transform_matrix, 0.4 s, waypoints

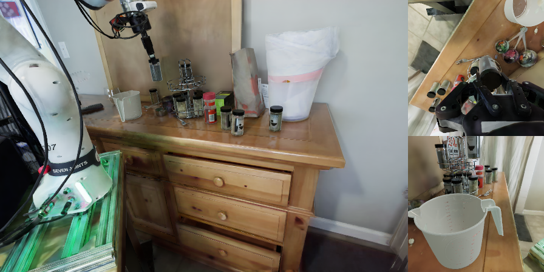R 306 318 269, 17 -4 -98, 6 100 -3, 45. Camera 216 -591 348, 26 85 -45, 94 -33 -9
matrix: -0.983 0.063 0.170 0.306 0.058 0.998 -0.036 0.318 -0.172 -0.025 -0.985 0.269; gripper: 0.045

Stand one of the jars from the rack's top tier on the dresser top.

matrix: -0.944 -0.287 0.161 0.293 -0.283 0.958 0.048 0.279 -0.168 0.000 -0.986 0.209; gripper: 0.006
